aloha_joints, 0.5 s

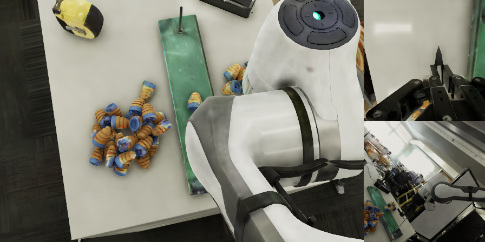R joints -3 26 4 -109 -4 134 -2, 627 9 47, -1 -2 -100, -9 100 -2, 13. Camera 462 148 700, 26 -2 -97, -8 -100 0
[-0.044, 0.447, 0.067, -1.907, -0.070, 2.342, -0.043, 0.15]

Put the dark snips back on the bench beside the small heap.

[-0.064, 0.453, 0.075, -1.996, -0.056, 2.441, -0.088, 0.03]
